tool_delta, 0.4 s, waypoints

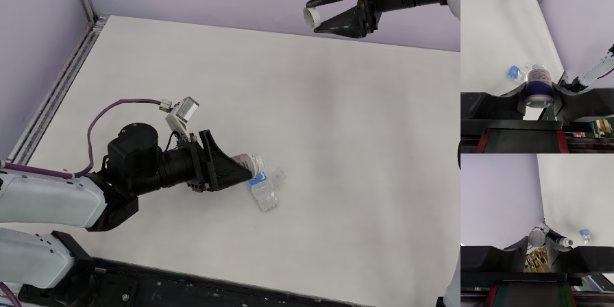R 146 398 544, -84 43 34, 36 90 -23, 39. L 8 580 345, 88 21 42, 41 -78 -48, 50. Camera 699, -1 84 55, 100 1 0

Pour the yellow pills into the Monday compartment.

R500500500500500500461 L481485506504497481457
